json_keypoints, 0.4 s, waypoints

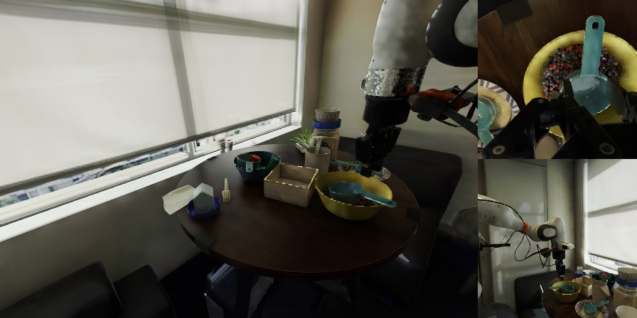R 467 46 130, 3 -3 -100, 22 97 -3, 41. Camera 373 545 350, 69 -62 -38, -69 -72 -8
{"arm": {"points": [463.4, 50.1, 249.5, 459.8, 16.5, 130.4, 473.3, 76.1, 128.9]}}

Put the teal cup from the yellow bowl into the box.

{"arm": {"points": [453.9, 62.0, 256.1, 453.8, 30.1, 136.6, 468.5, 88.1, 136.1]}}
